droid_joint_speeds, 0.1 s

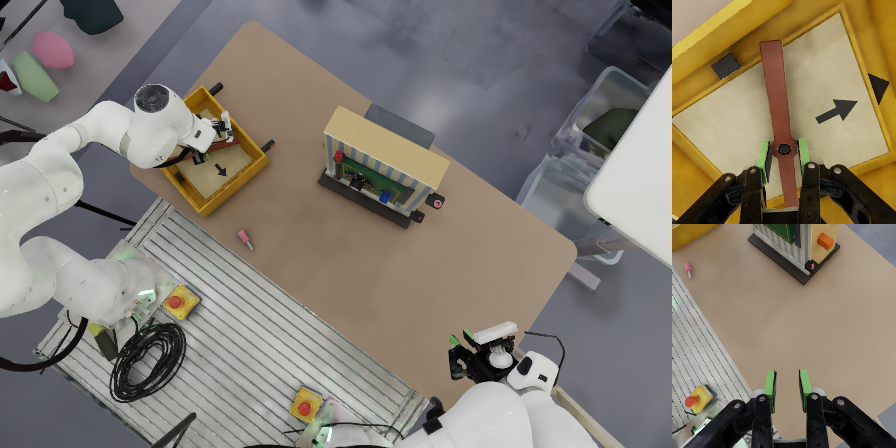R joints -54 -38 28 -132 49 91 -86, 424 -386 307, 20 48 -86, 81 -58 -14, 23. L joints 4 -10 -2 -146 -1 137 39, 439 424 48, -1 -1 -100, -58 -81 1, 28. Camera 361 -111 1267, 11 8 -99, 59 -81 0

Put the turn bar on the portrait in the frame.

[0.00, 0.00, 0.00, 0.00, 0.00, 0.00, 0.00, 0.72, 0.00, 0.05, 0.00, -0.04, 0.02, 0.11, -0.03, 1.00]
